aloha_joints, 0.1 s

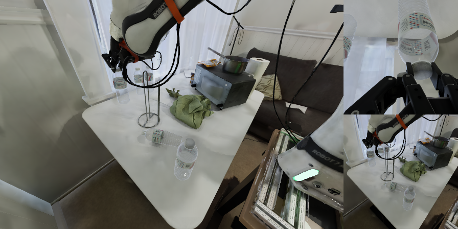R joints 27 36 -7 -91 -14 159 28, 774 291 256, 55 7 -83, -13 99 0, 29. Camera 199 505 457, 53 -57 -63, -70 -72 6
[0.476, 0.622, -0.129, -1.584, -0.248, 2.773, 0.480, 0.34]

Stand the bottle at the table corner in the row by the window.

[0.269, 0.826, 0.027, -1.275, -0.158, 2.716, 0.190, 0.00]
